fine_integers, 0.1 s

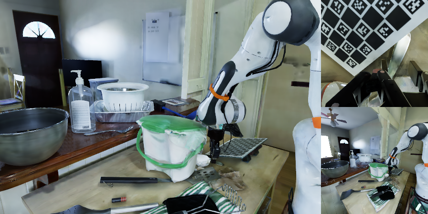R 401 -201 25, 4 -3 -100, -60 80 -5, 39. Camera 7 617 518, 64 -72 -27, -74 -67 2
40069,-20091,2468,-9912,29471,-731,3898

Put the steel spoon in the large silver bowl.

40145,-20109,2585,-9903,29307,-510,3882
